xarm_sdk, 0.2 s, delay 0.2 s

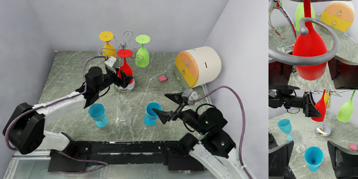R 149 -147 298, 65 76 0, 76 -65 1, 86. L 345 14 240, 70 -70 -9, -68 -70 21, 79. Camera -124 -4 854, 52 -4 -86, -1 -100 4
right.set_servo_cartesian([148.6, -146.6, 298.3, 106.7, -89.6, 122.4])
right.set_gripper_position(839)
left.set_servo_cartesian([345.0, 14.4, 240.1, 112.7, -77.0, 22.8])
left.set_gripper_position(772)

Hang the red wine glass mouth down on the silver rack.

right.set_gripper_position(849)
left.set_servo_cartesian([334.3, 42.5, 232.4, 118.9, -76.4, 16.7])
left.set_gripper_position(373)
